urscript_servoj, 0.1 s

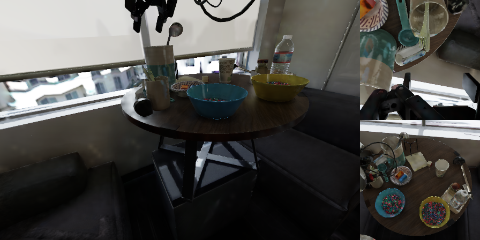R joints 10 5 17 -101 -13 136 22, 647 296 237, 50 12 -86, -22 98 1, 70. Camera 203 501 202, 73 -49 -47, -58 -82 -6
servoj([0.1724, 0.0794, 0.3040, -1.7623, -0.2312, 2.3651, 0.3790])
rq_move(46)

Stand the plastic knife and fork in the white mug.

halt
